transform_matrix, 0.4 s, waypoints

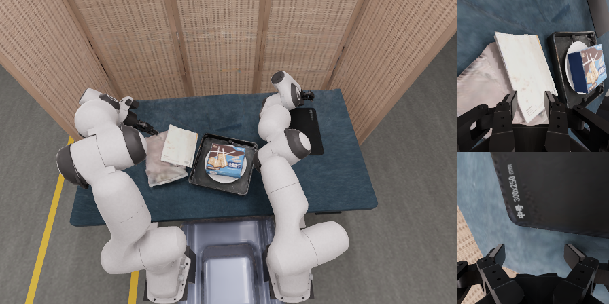R 814 -425 34, 20 -58 -79, 17 82 -55, 77. L 555 351 149, -4 -63 -77, -42 -69 59, 36. Camera -126 -23 1209, 47 1 -88, -1 -100 -2
right matrix: -0.967 0.165 0.196 0.814 0.023 0.815 -0.578 -0.425 -0.255 -0.555 -0.792 0.034; gripper: 0.077
left matrix: 0.907 -0.418 -0.044 0.555 -0.349 -0.689 -0.635 0.351 0.235 0.591 -0.771 0.149; gripper: 0.036

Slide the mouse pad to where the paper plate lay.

right matrix: -0.961 0.158 0.225 0.805 0.005 0.828 -0.560 -0.424 -0.275 -0.538 -0.797 0.025; gripper: 0.076
left matrix: 0.990 -0.137 -0.024 0.617 -0.099 -0.579 -0.809 0.357 0.097 0.803 -0.587 0.137; gripper: 0.035
